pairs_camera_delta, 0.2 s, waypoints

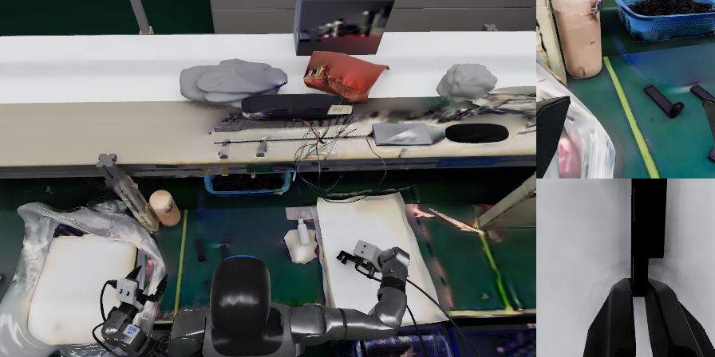R 322 286 1064, -22 38 90, 49 -75 44, 8. L -331 272 941, 31 -65 70, 95 23 -21, 82. Camera 1101, 1 -51 -86

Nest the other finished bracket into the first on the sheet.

R: position x=+0 y=+0 z=+4 rotation rx=-1.0 ry=+0.2 rz=-0.3 grip=-8 | L: position x=+0 y=+0 z=+0
